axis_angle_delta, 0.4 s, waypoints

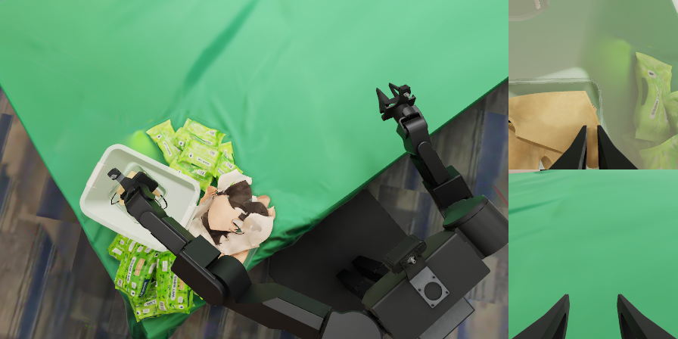R 412 -389 158, 88 -28 -38, -31 -95 -1, 42. L 700 397 130, 56 -11 -82, 9 -98 19, 8. Camera 364 204 1437, 9 -8 -99, -64 -76 0

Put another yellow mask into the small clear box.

right position: 0.0 0.0 0.0; rotation: -0.05 -0.43 -0.90 0.2; gripper: 4.2
left position: -0.2 0.4 -0.4; rotation: 0.77 0.62 0.16 0.9; gripper: 0.0
